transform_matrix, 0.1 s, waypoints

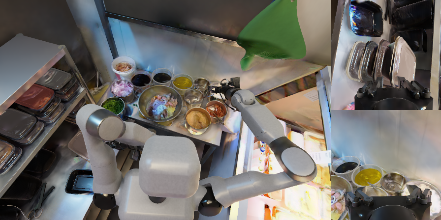R 654 -308 314, 78 25 -58, 29 -96 -1, 88. L 251 318 196, 5 87 -49, 4 49 87, 31. Camera -89 -17 1141, 54 1 -84, 6 -100 2
right matrix: 0.556 0.295 0.777 0.654 0.159 -0.955 0.249 -0.308 0.816 -0.015 -0.578 0.314; gripper: 0.088
left matrix: -0.998 0.037 0.048 0.251 0.060 0.493 0.868 0.318 0.009 0.869 -0.494 0.196; gripper: 0.031

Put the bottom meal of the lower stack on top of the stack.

left matrix: -0.998 0.031 0.053 0.283 0.062 0.555 0.829 0.290 -0.004 0.831 -0.556 0.212
